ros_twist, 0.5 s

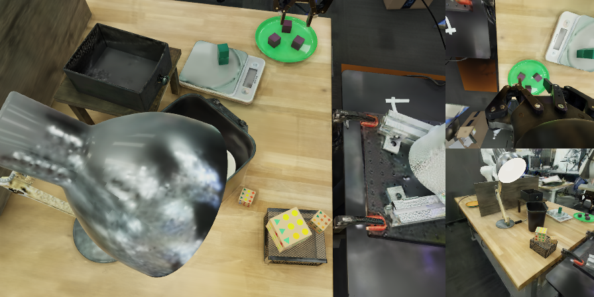R 332 -332 113, 0 0 -100, 100 5 0, 60. Camera 439 331 691, 4 -44 -90, -99 -13 2

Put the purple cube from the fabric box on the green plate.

twist: {linear: {x: -0.014, y: 0.090, z: 0.026}, angular: {x: 0.00, y: 0.00, z: 0.00}}
gripper: {position: 0.060}
